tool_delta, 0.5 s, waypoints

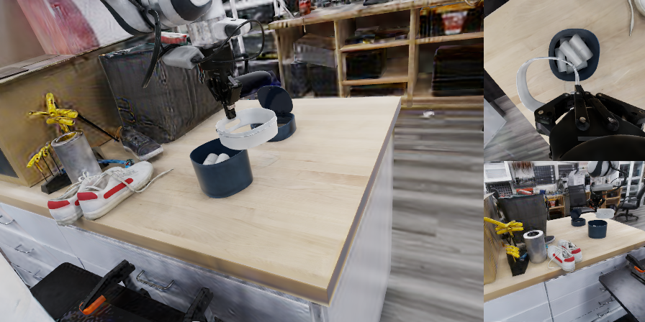R -85 263 747, 1 100 0, -56 1 83, 2. Camera 431, -10 47 88, 98 21 0

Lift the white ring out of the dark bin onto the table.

R415424514499501499498
